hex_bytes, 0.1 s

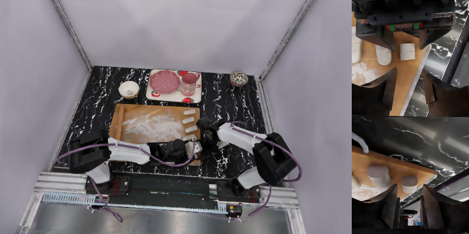R 128 891 311, -13 99 -6, 39 -1 -92, 44. L 79 878 288, 73 64 24, 32 0 -95, 45. Camera 934, 2 86 51, 100 -2 0

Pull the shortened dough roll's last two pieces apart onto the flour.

8008008008008008007DF7C97FB83A7FB80E8047CF
